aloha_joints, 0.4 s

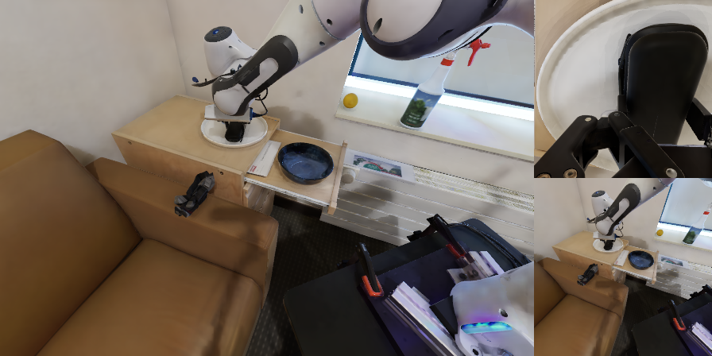R joints 19 67 5 -63 -30 140 64, 770 262 39, 31 -14 -94, 41 91 -1, 58. Camera 66 415 488, 65 -28 -71, -34 -94 6
[0.329, 1.161, 0.080, -1.099, -0.518, 2.440, 1.112, 0.65]

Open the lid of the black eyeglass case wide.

[0.330, 1.160, 0.078, -1.099, -0.516, 2.439, 1.111, 0.16]
